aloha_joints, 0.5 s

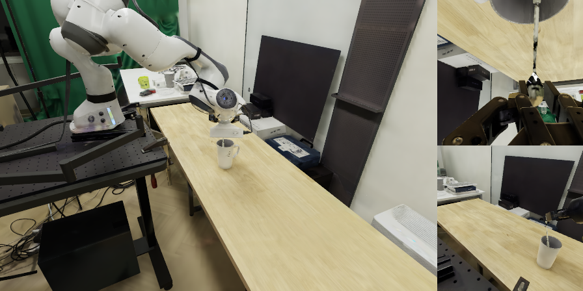R joints -99 64 53 -120 0 140 -115, 474 -218 218, 38 70 -60, -87 49 2, 22. Camera -55 -1130 685, 42 76 -49, 88 -48 0
[-1.720, 1.120, 0.917, -2.091, -0.002, 2.440, -2.013, 0.26]

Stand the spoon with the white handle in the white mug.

[-1.672, 1.220, 0.854, -2.015, -0.028, 2.476, -2.064, 0.00]
